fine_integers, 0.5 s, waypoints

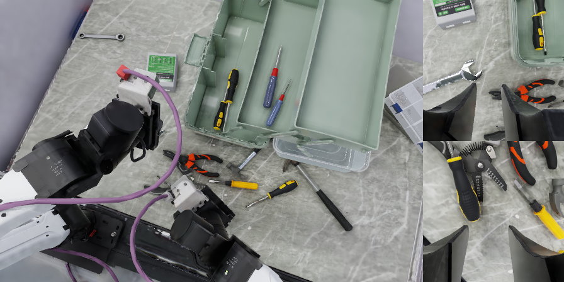R 142 11 66, 42 39 -82, 84 -50 19, 46. L 282 188 184, 75 -5 -66, 0 -100 8, 29. Camera 160 16 763, 20 6 -98, 33 -95 1
14219,1150,6606,-24646,-14924,-8925,4619,28209,18813,18411,27930,456,12685,2949

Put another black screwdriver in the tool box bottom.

13327,3171,7093,-23841,-15403,-8634,4668,27559,21462,16308,28698,319,12988,2980
